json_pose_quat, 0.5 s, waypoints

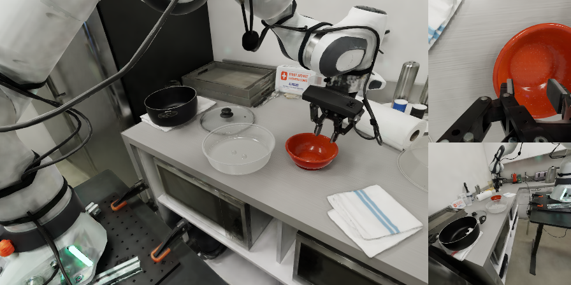R 677 -204 128, -1 15 -99, -1 99 15, 39. Camera 41 -464 578, 52 64 -57, 71 -69 -12
{"arm": {"position": [0.677, -0.204, 0.128], "rotation": [0.006, 0.005, -0.997, -0.073], "gripper": 0.039}}

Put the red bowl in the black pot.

{"arm": {"position": [0.681, -0.233, 0.090], "rotation": [0.002, 0.010, -0.996, -0.084], "gripper": 0.040}}
